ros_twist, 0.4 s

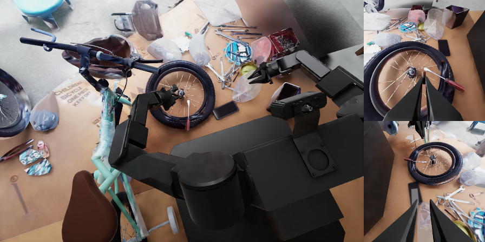R 391 -231 249, 13 77 -62, 99 -15 3, 23. L 438 150 205, 18 -77 -61, -98 -17 -7, 7. Camera 36 256 1075, 29 -10 -95, -31 -95 0

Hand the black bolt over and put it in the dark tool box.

right_twist: {linear: {x: 0.037, y: 0.107, z: 0.046}, angular: {x: 0.24, y: -0.11, z: 0.13}}
right_gripper: {position: 0.024}
left_twist: {linear: {x: 0.006, y: -0.095, z: 0.062}, angular: {x: -0.26, y: -0.08, z: -0.13}}
left_gripper: {position: 0.000}
